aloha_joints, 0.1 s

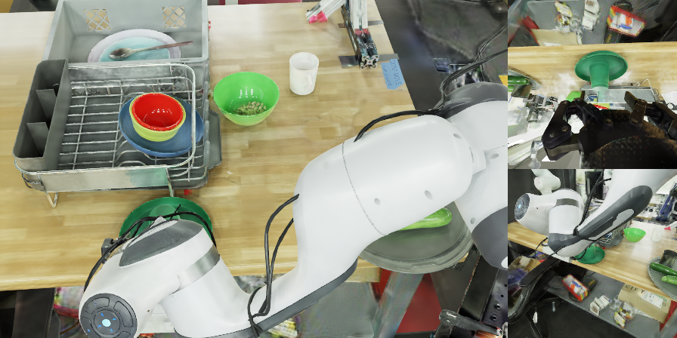R joints 41 62 -7 -62 -46 110 118, 704 306 123, 39 -63 -67, 85 52 1, 88. Camera 285 673 941, 33 -56 -76, -86 -51 0
[0.720, 1.077, -0.120, -1.085, -0.811, 1.919, 2.059, 1.00]

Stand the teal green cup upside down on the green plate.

[0.729, 1.067, -0.129, -1.102, -0.808, 1.918, 2.063, 1.00]
